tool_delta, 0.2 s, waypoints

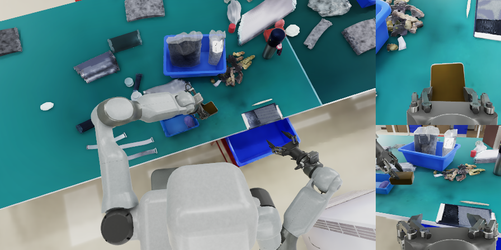R 408 1131 288, -42 56 71, 87 1 50, 89. L 89 1232 461, 43 87 24, 48 0 -88, 60. Camera 1326, -1 96 29, 100 1 0

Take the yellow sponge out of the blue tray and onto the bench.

L489499538500500499499
